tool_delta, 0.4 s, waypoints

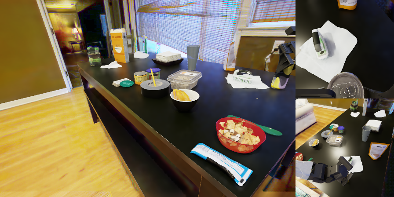R 640 227 665, -19 72 67, 97 4 23, 74. Camera 324, -3 45 89, 100 6 0

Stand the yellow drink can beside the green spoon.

R510507504496502497491
